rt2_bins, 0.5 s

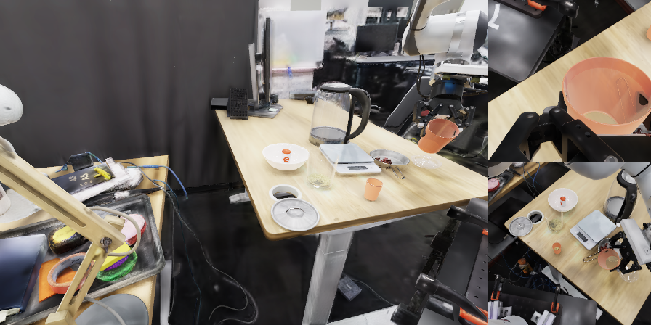R 312 -300 143, -23 56 -80, 90 43 5, 70. Camera 216 540 411, 65 -59 -48, -67 -74 -1

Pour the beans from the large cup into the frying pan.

0 127 128 96 174 152 138 167
